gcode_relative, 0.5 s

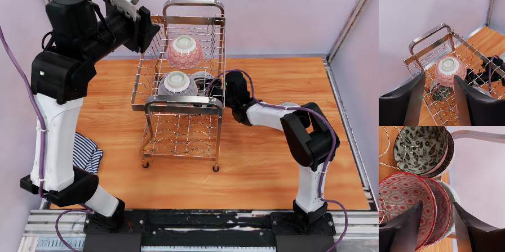R 457 23 150, 51 81 -30, 55 -4 83, 41. L 325 139 554, 81 -57 -12, -59 -78 -21, 42. Camera -189 30 962, 51 3 -86, 1 -100 -3

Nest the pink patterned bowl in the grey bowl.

T1 G91 G1 X-0.8 Y0.4 Z-0.1 A0.0 B0.0 C0.0 S41.6
T2 G91 G1 X0.0 Y0.0 Z0.0 A0.0 B0.0 C0.0 S41.8
